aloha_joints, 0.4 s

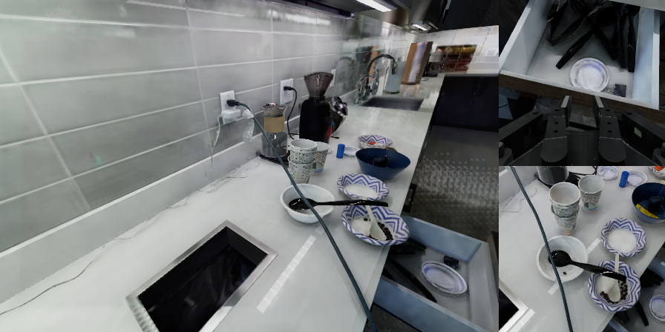R joints -239 -86 137 -123 -61 -126, 379 -132 -3, 28 48 -83, 89 -46 3, 28. Camera 94 433 426, 88 5 -48, 2 -100 -6
[-4.165, -1.498, 2.383, -2.151, -1.059, -2.205, 0.32]

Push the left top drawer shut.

[-4.276, -1.395, 2.443, -2.226, -0.955, -2.218, 0.32]
